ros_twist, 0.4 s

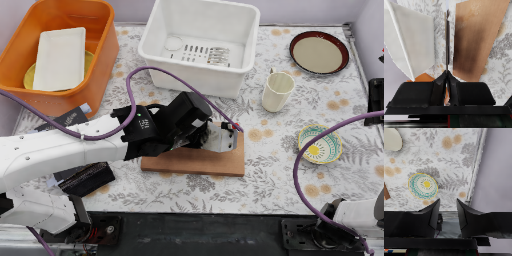R 250 -427 166, 41 -1 -91, 4 -100 3, 40. L 230 39 157, 54 -37 -76, -81 2 -59, 2. Camera -118 8 775, 48 2 -88, 3 -100 -1

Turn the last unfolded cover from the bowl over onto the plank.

right_twist: {linear: {x: 0.000, y: 0.000, z: 0.000}, angular: {x: 0.00, y: 0.00, z: 0.00}}
right_gripper: {position: 0.040}
left_twist: {linear: {x: -0.001, y: -0.002, z: -0.002}, angular: {x: 0.00, y: 0.00, z: 0.00}}
left_gripper: {position: 0.000}
